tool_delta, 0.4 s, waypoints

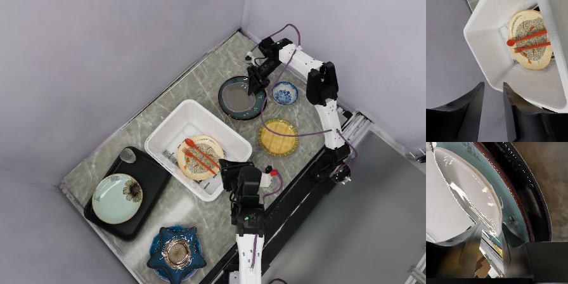R 176 1063 581, -64 68 -37, 62 73 29, 30. L 38 851 191, -12 66 74, 10 75 -65, 30. Camera 1119, 0 95 30, 100 0 0

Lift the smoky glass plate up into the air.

R501502502498500500501 L500500500500500500499
